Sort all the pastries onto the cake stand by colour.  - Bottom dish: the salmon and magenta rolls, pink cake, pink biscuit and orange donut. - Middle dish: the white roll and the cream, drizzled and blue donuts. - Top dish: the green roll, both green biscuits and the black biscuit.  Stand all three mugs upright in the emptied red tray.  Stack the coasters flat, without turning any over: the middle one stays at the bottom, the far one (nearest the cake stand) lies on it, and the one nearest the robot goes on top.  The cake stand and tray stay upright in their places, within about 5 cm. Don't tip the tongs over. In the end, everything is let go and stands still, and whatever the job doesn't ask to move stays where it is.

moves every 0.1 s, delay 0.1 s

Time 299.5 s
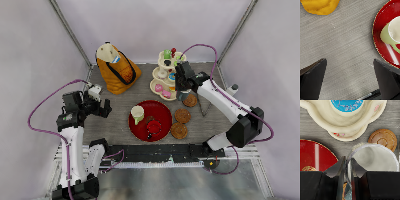C560 R536665365494577563600503505008 L432660335532561572591501459086

R472502487503511496492
R471502489503511496492
R470506492504511496492
R470509493504511495492
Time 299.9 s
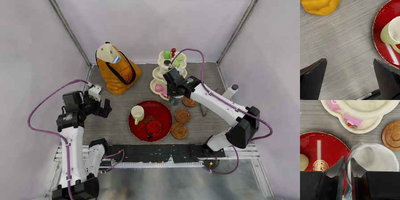C560 R524665358493577564600504505008 L432660335532561572591501459086

R470512493505511495492
R470512494505511495492
R470514495506510495492
R471516496506510495492
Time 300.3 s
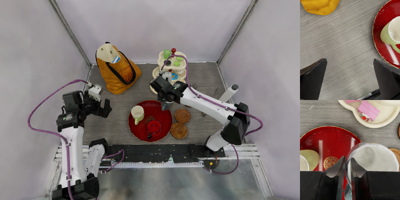C560 R511668352493576564600505505008 L432660335532561572591501459086

R474522498507510495492
R477526500507510495492
R487520505507509495492
R493522509508509496492
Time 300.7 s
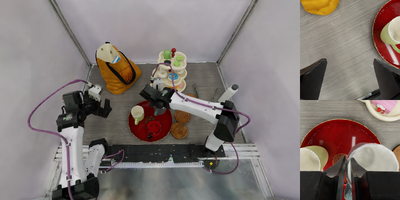C560 R501674347495576565600504504008 L432660335532561572591501459086

R498522511508509495492
R501524511507508495492
R504530508506507493492
R507531507505507492492
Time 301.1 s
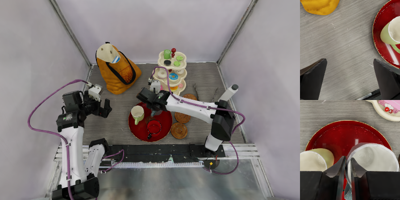C560 R498677347494574567600507502008 L432660335532561572591501459086

R508528507505507492492
R508522508505506492492
R508520509505506493492
R510520508505506492492
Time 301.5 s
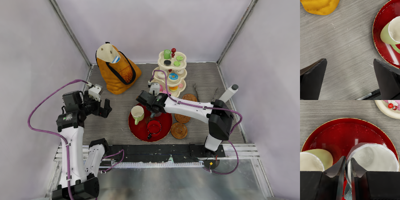C560 R497682347494574567600507501008 L432660335532561572591501459086

R510523508504506492492
R511524507504506491492
R511523507504506491492
R511519507504506491492
